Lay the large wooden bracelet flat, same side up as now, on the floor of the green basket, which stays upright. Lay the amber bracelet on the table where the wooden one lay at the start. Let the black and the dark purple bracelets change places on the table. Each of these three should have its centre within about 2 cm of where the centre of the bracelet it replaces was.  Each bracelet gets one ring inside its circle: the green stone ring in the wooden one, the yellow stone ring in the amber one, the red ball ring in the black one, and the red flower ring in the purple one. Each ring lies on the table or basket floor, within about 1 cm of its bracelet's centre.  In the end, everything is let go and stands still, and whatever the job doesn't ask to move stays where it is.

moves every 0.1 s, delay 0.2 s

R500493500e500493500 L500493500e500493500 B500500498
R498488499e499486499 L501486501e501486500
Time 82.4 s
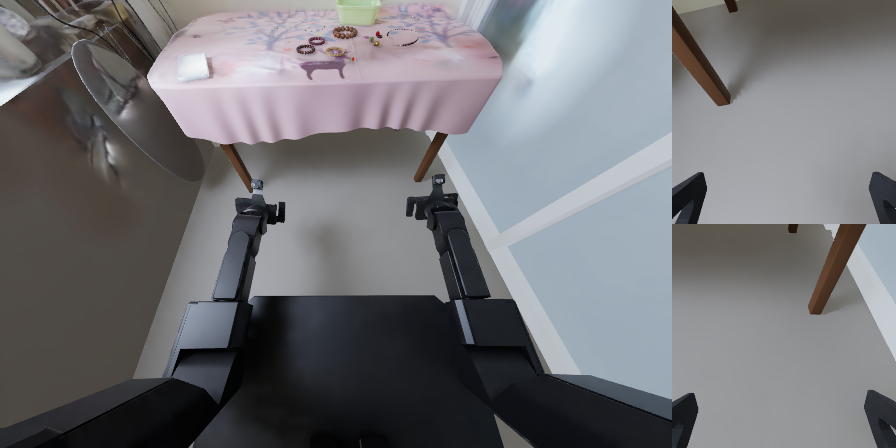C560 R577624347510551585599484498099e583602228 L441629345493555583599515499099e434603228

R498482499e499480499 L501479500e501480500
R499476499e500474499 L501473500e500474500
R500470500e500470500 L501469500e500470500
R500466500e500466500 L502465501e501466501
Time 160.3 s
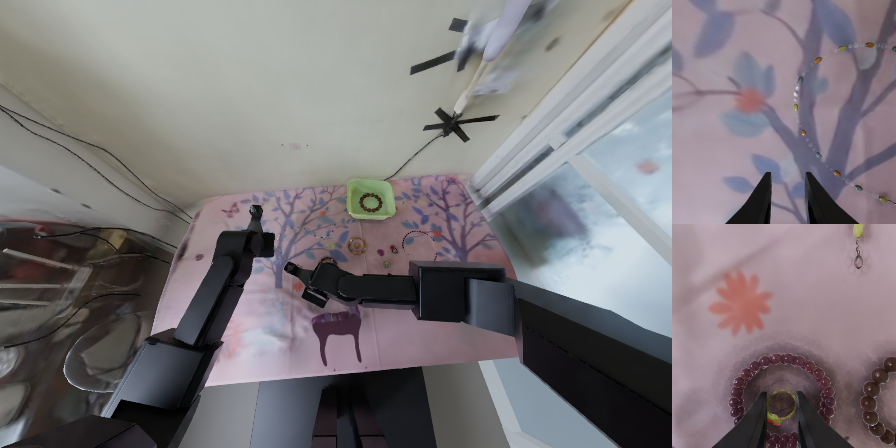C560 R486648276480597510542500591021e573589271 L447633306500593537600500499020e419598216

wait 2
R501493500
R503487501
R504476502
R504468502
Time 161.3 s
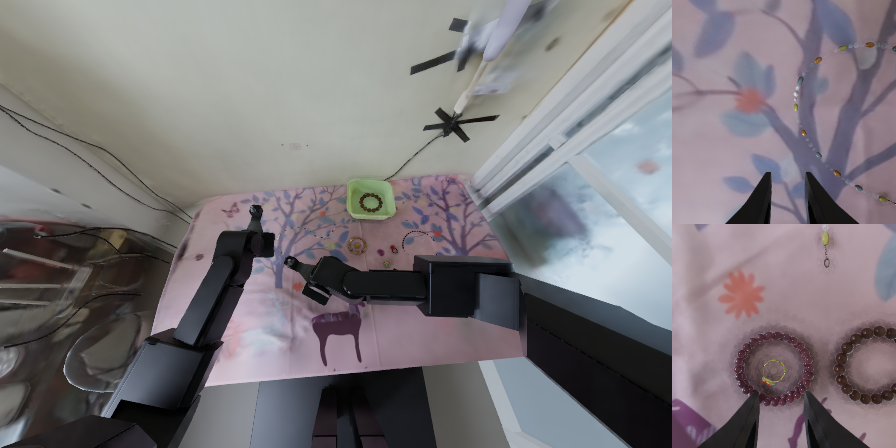C560 R488640277480597510543500590026e575587273 L447633306500593537600500499020e419598216

R567495535502521500505
R571496537501525501500
R574498535501526501500
R572500529500525501500
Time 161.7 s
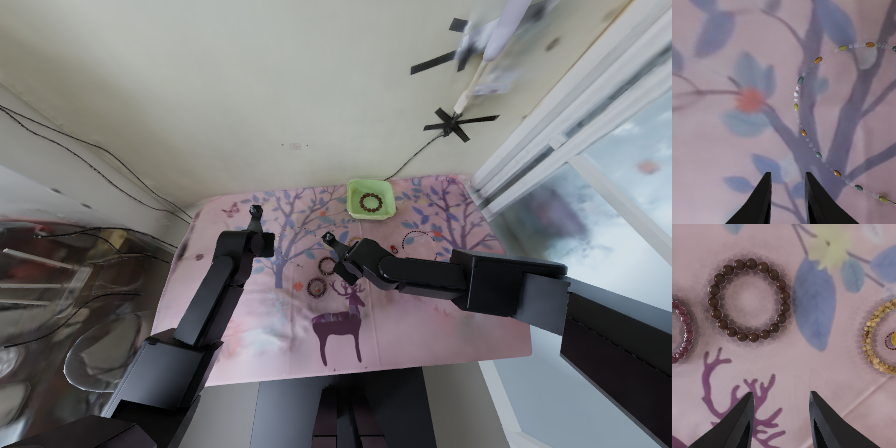C560 R513637291484597517569499573033e595581270 L447633306500593537600500499020e419598216

R565501524500522501500
R560501525501520500500
R546507517500515499500
R538513512499512498500
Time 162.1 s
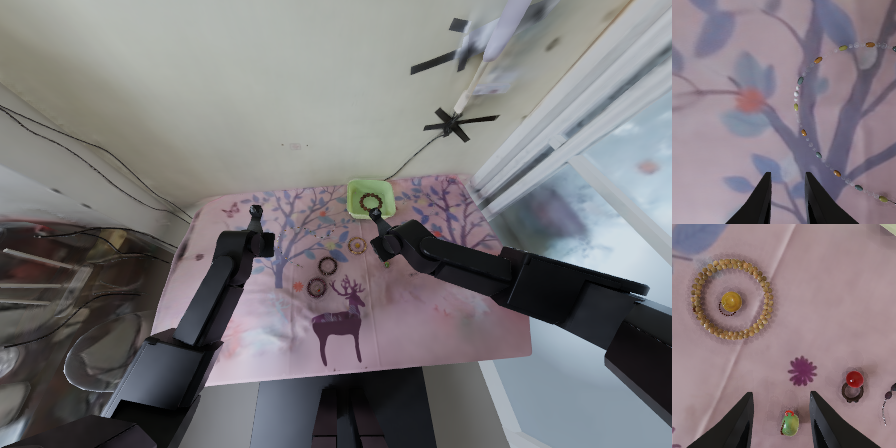C560 R538635305487596524588500547033e611575263 L447633306500593537600500499020e419598216

R522518502498507499500
R514520498499503499500e500507488
R508519493
R506517493
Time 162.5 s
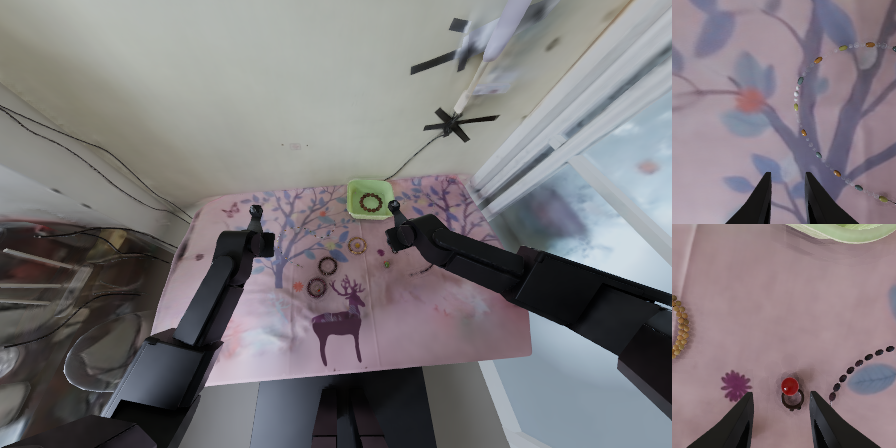C560 R548637311491596527594500535033e615574260 L447633306500593537600500499020e419598216

R502510496
R501506496
R502504495
R502504495
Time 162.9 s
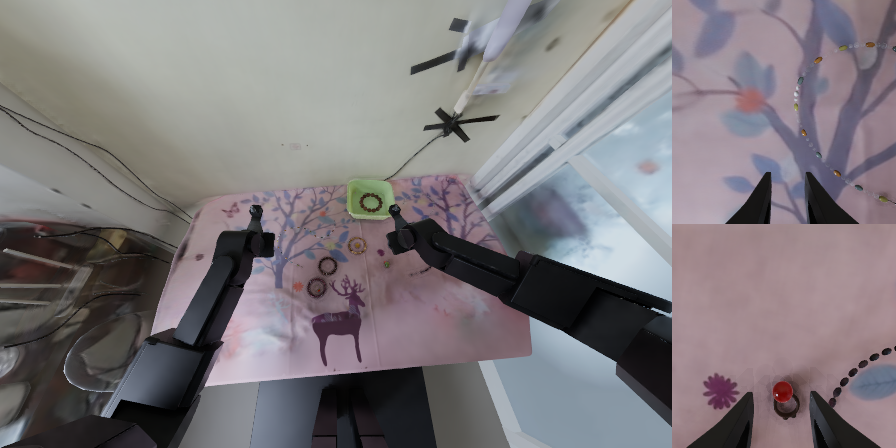C560 R550642311491596526594500534033e614575257 L447633306500593537600500499020e419598216

R501504495
R502504495
R501503496
hold
hold
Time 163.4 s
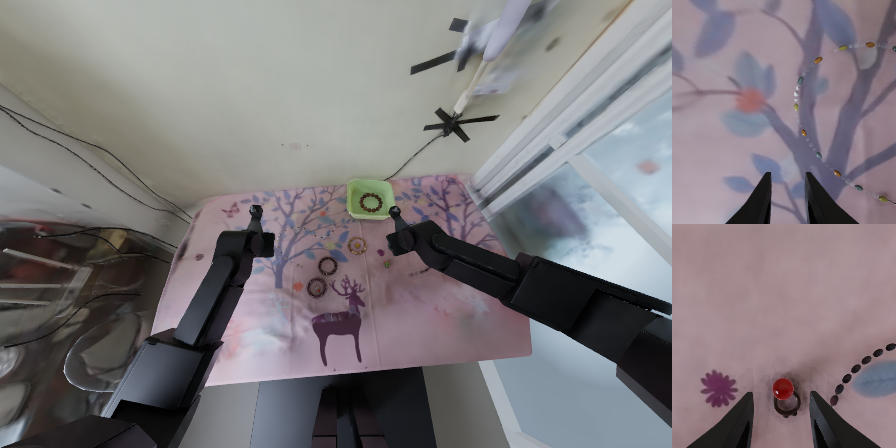C560 R550643310491596525594500534033e614576257 L447633306500593537600500499020e419598216

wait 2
R501502500500498500500
R500504501500495500500
R502508501499495499500
R504510502500495499500
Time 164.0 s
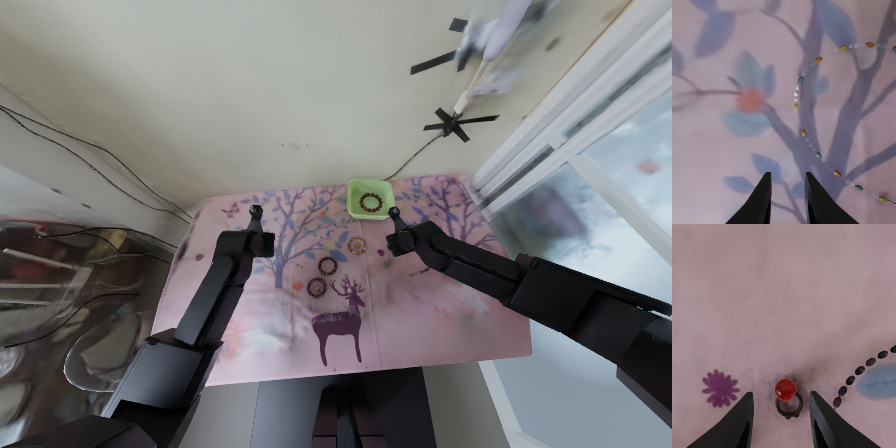C560 R550644310490596525593500536033e614576257 L447633306500593537600500499020e419598216

R504508503500497499500
R504507501
R502503501
hold
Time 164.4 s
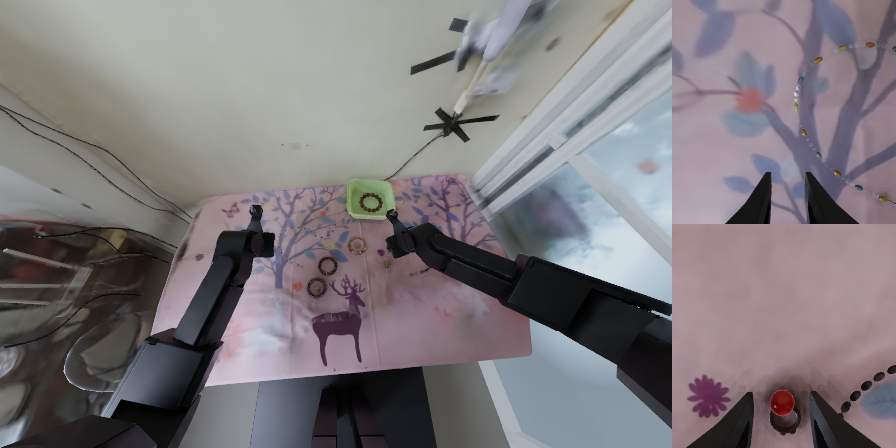C560 R550647310489596525591500541033e614576257 L447633306500593537600500499020e419598216

R498498501
R498498501
R498498501
R498499501
R499499500
R498499500
R499499501500500500467
R498499501500500500467
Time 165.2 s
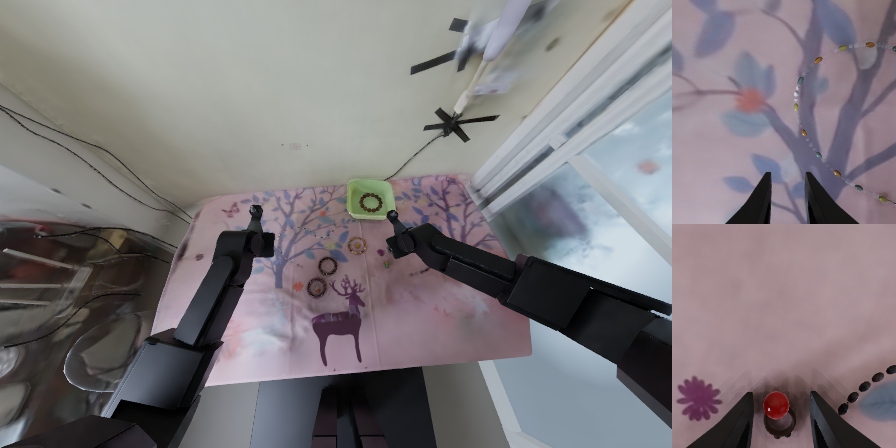C560 R551648310490596524591499541033e614576257 L447633306500593537600500499020e419598216

R501499501500500500481
R502499501500500500486
R503499501500500500486
R502499501500500500486
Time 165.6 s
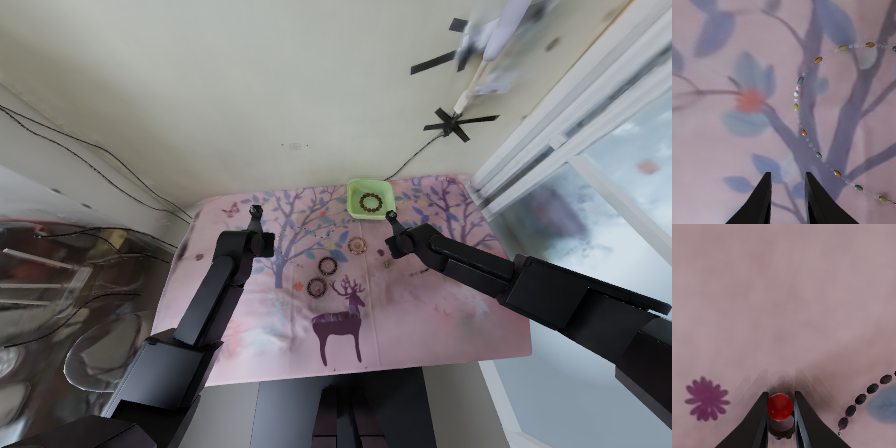C560 R550648310489596524591500541015e614576257 L447633306500593537600500499020e419598216

R501493501
R502487501
R499477501
R494468501
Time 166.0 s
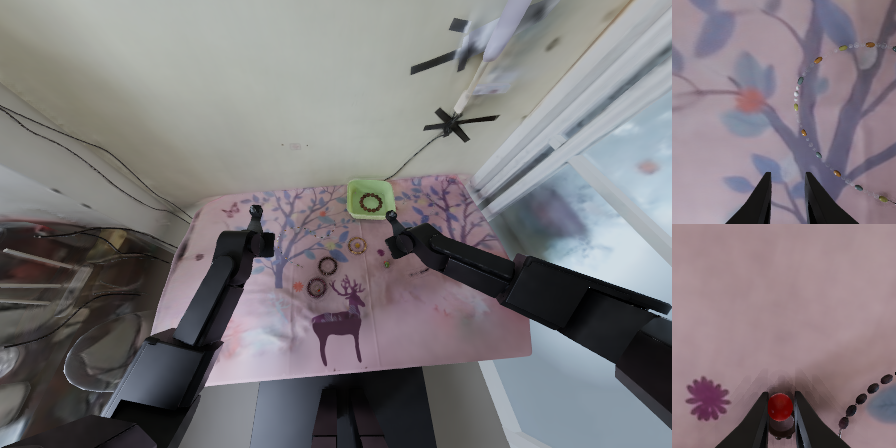C560 R550648310490597523591500541015e614576257 L447633306500593537600500499020e419598216

R476469498503494501490
R461474494503490502490
R441484486501485503490
R425490483501482503490
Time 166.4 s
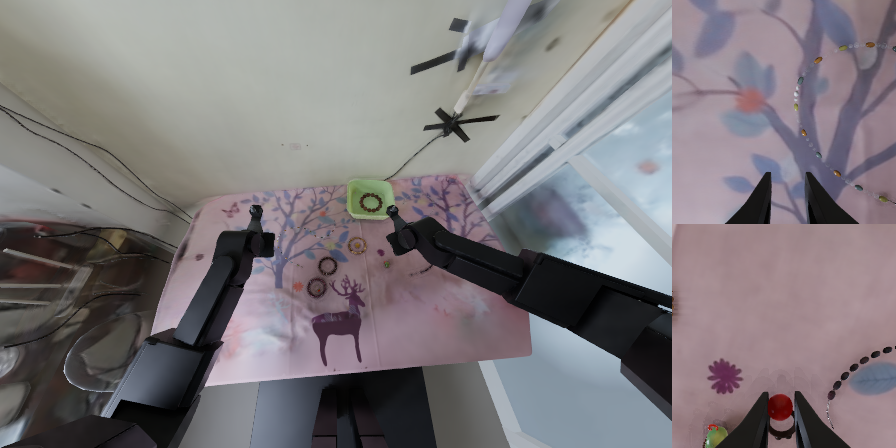C560 R548640309491597523590498543015e614574259 L447633306500593537600500499020e419598216

R417493481501481503490
R417494480501480502490e447521520
R424495482501482501490e447517518
R432498484500485501490
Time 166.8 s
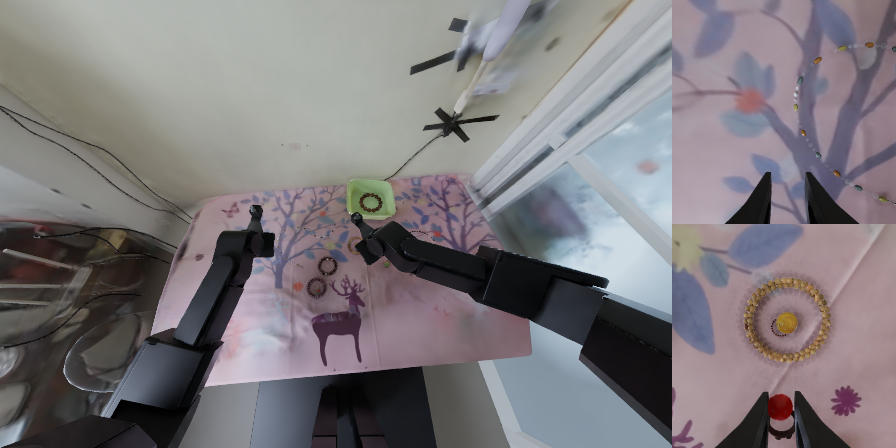C560 R521638302485597520578499563015e600580267 L447633306500593537600500499020e419598216

R451503490501488500490
R464507494501491500490
R483513498501496500490
R495516502
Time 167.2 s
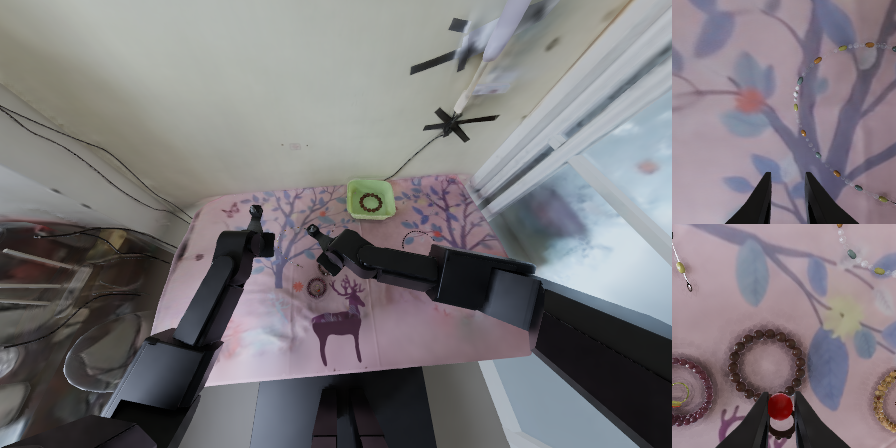C560 R496638295479597516563501578015e582585273 L447633306500593537600500499020e419598216

R500514501
R499511498
R497506496
R496503495
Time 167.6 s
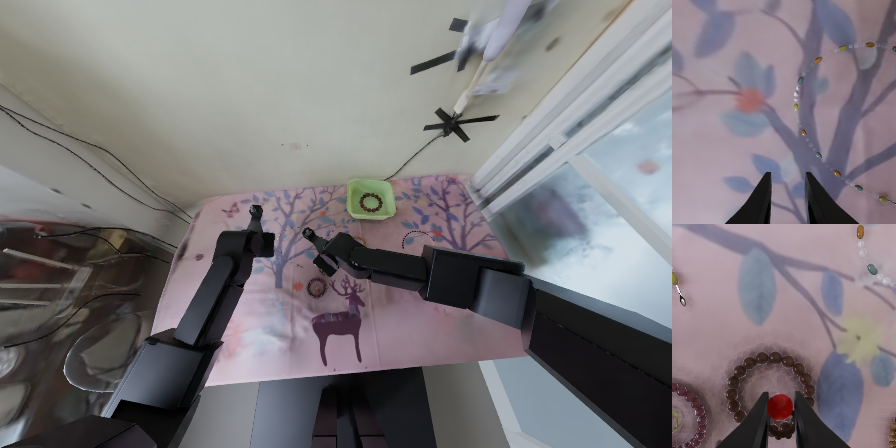C560 R494643296480596517562499579015e579586273 L447633306500593537600500499020e419598216

R496501494
R496501494
R496501494
R497501494
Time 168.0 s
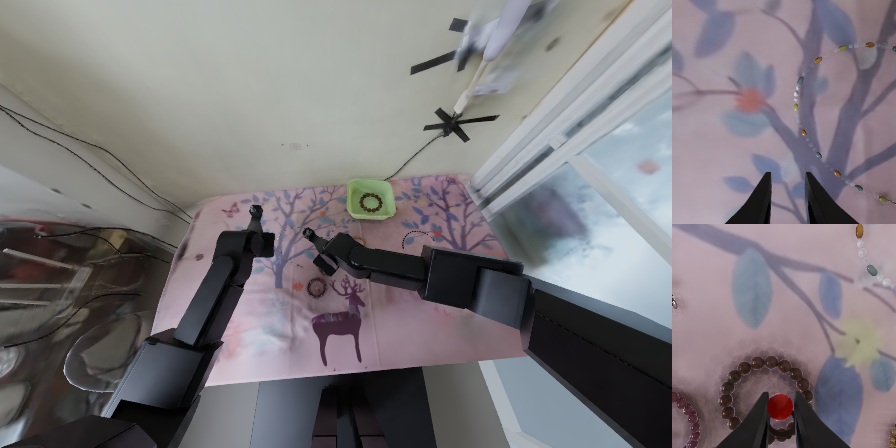C560 R494644297480596518562498579015e579586273 L447633306500593537600500499020e419598216

R497500495
R499499498
R499498499
hold
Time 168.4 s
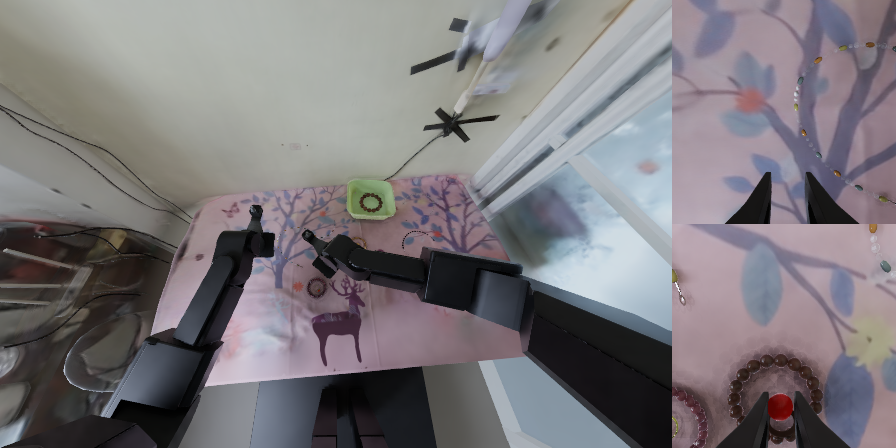C560 R494645295480596517562499579015e578587273 L447633306500593537600500499020e419598216

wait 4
R499501499
R498503498
R496506498
R495508498
R499509499
R501508499
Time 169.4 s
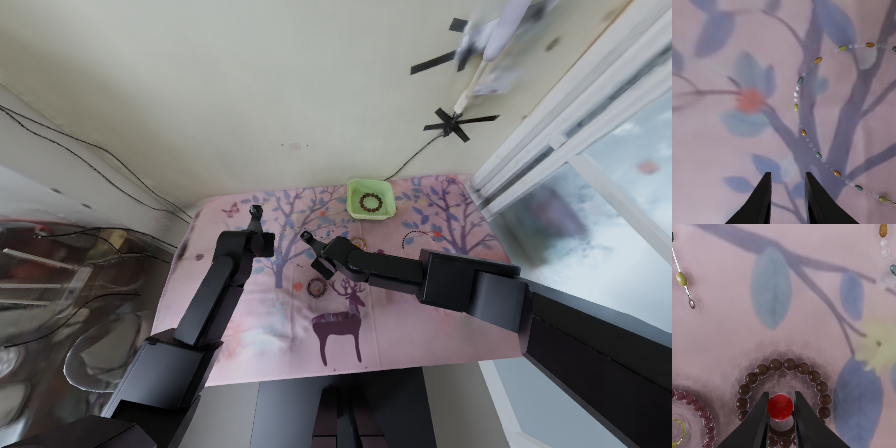C560 R492645295478596517561500579014e578587272 L447633306500593537600500499020e419598216

R502505500
R501503500
hold
hold
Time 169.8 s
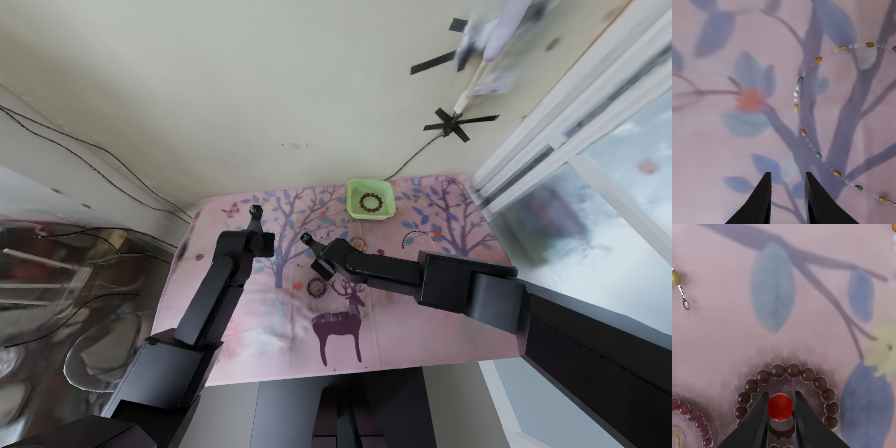C560 R492647295479596517562500579014e577588271 L447633306500593537600500499020e419598216

hold
hold
hold
hold
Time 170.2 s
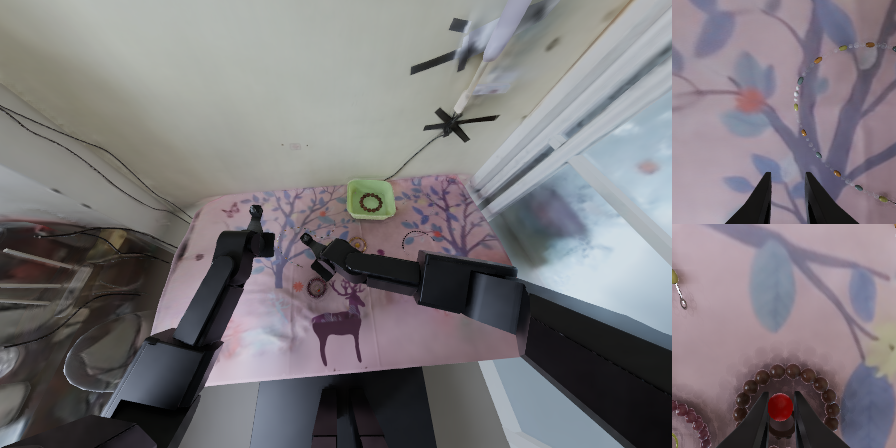C560 R492648295479596517562499579014e577588271 L447633306500593537600500499020e419598216

R500499500500500500514
R500499500500500500513
R500499500500500500511
hold
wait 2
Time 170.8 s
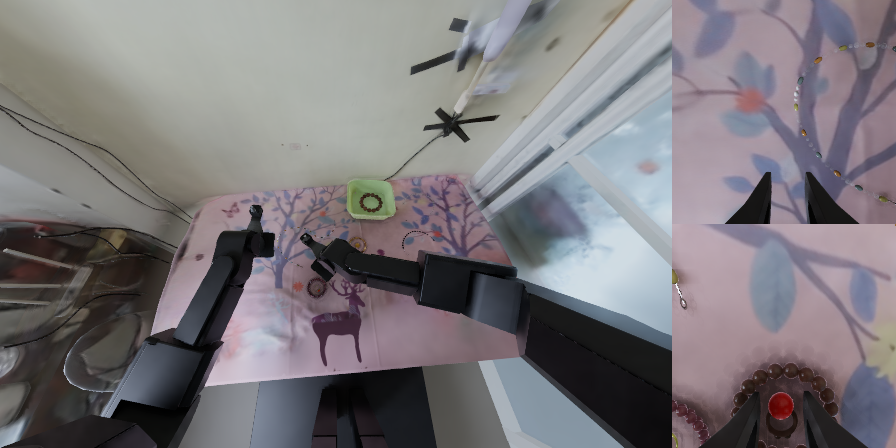C560 R492648294479596517561499579025e577588271 L447633306500593537600500499020e419598216

hold
R502493500
R503486501
R505475503
R506466504501501501500
R522468507502506501500
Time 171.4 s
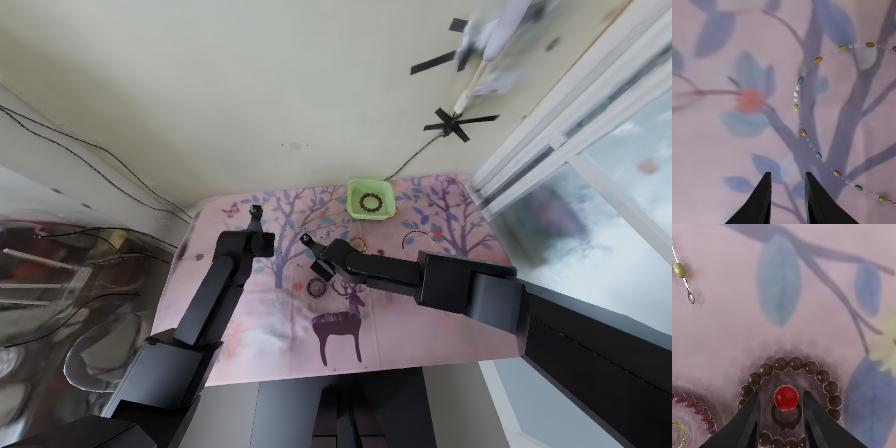C560 R492646293480597515561500579025e577588271 L447633306500593537600500499020e419598216

R534472509503510502500
R556483506502516501517
R566491503502520501517
R571497495500521501510
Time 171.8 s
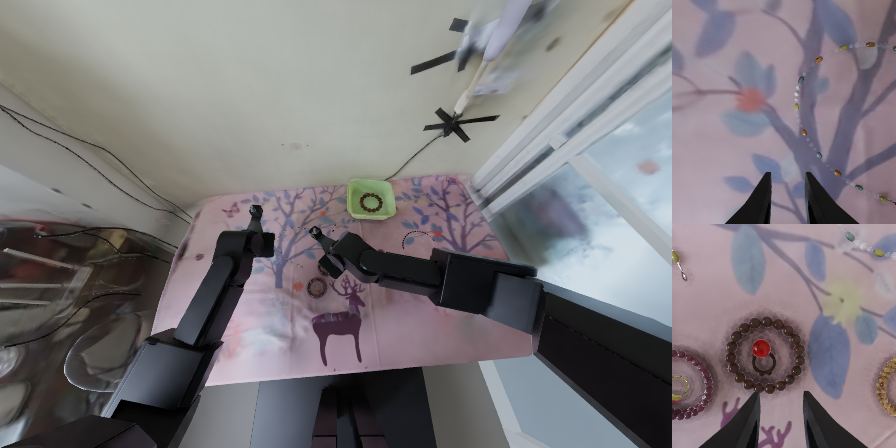C560 R502637294482597518569499572029e586585270 L447633306500593537600500499020e419598216

R572497496501521501500
R563496500501519501500
R556498498500517501500
R536503499501511501500
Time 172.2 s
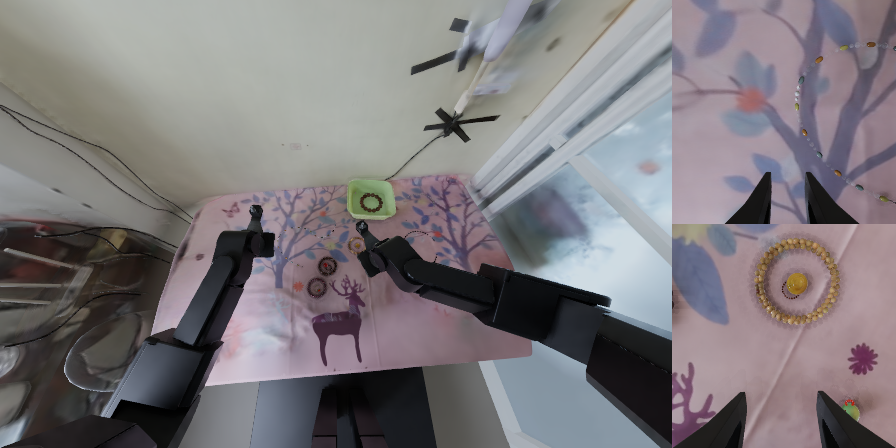C560 R530637294488596525588499548041e605583258 L447633306500593537600500499020e419598216

R522508498500506500500
R510512499500503500500
R506514501
R505512500
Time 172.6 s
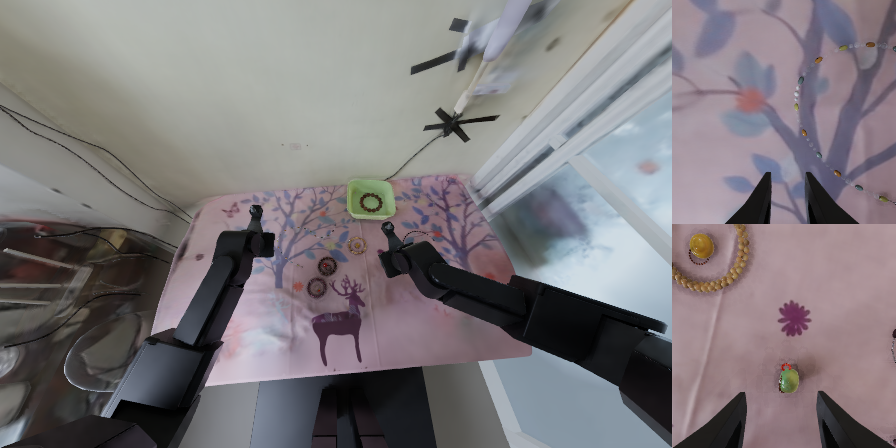C560 R542639294490596527593499536041e613580250 L447633306500593537600500499020e419598216

R504508500
R501503500
hold
hold
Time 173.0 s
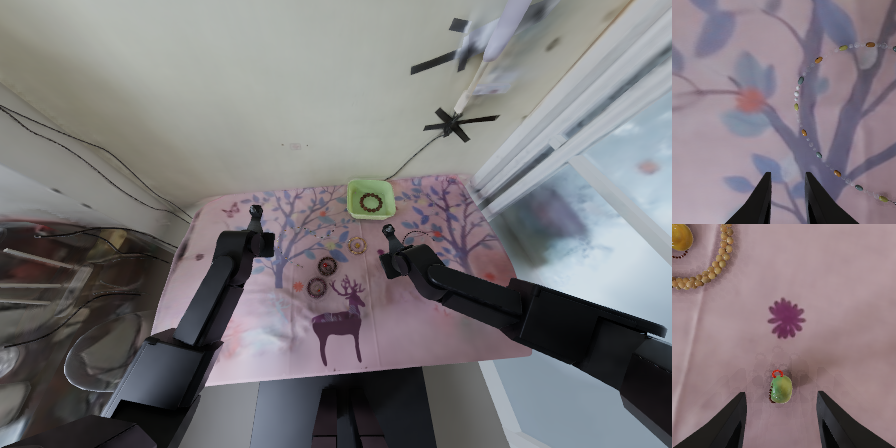C560 R543642294491596528594499535041e613581249 L447633306500593537600500499020e419598216

hold
R501503500
R500505500
R500509500
R500512500
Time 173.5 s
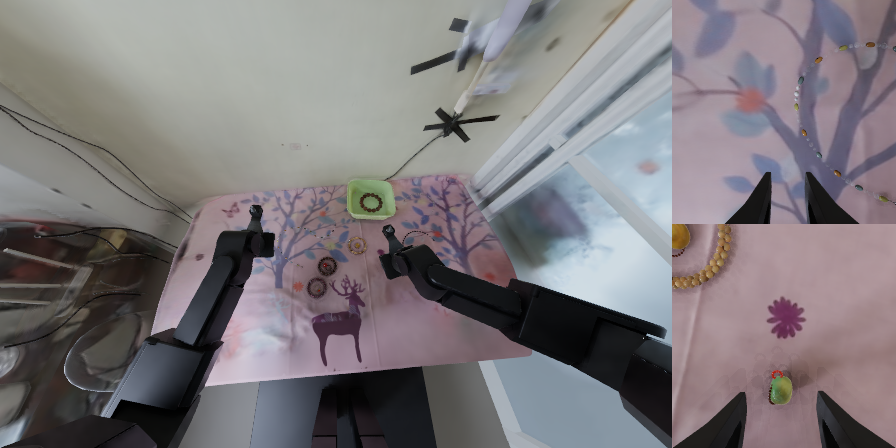C560 R543643294491596527594499535041e613581249 L447633306500593537600500499020e419598216

R501511499
R501509499
R501504500
hold
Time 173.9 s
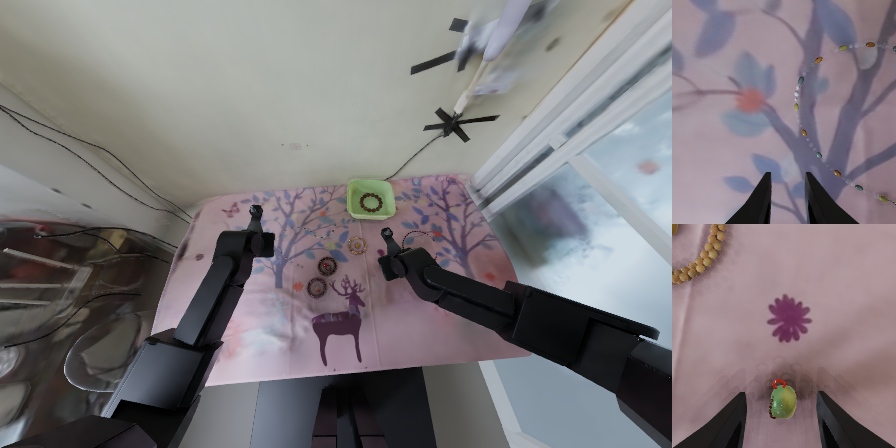C560 R543647294491596527594499535041e612582248 L447633306500593537600500499020e419598216

hold
hold
R501499500499500500460
R501499500499500500460
